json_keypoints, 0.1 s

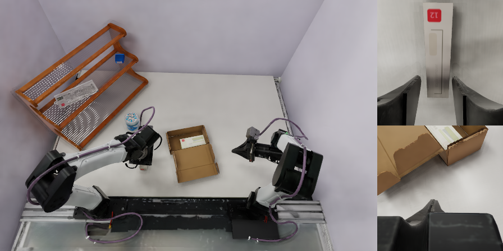R 233 -237 86, 30 91 -29, 95 -31 0, 0. L 198 155 41, 40 -1 -92, -7 -100 -2, 41. Camera -184 1 969, 52 -4 -85, 0 -100 5
{"right": {"points": [197.7, -345.6, 121.1, 223.8, -233.5, 85.8, 242.8, -239.7, 85.7]}, "left": {"points": [149.7, 155.9, 150.7, 195.6, 124.7, 40.1, 199.5, 185.2, 41.3]}}

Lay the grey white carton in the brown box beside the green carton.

{"right": {"points": [197.6, -345.5, 120.9, 223.8, -233.3, 85.7, 242.8, -239.5, 85.7]}, "left": {"points": [150.5, 155.7, 151.8, 196.8, 129.1, 41.4, 200.4, 179.2, 42.3]}}
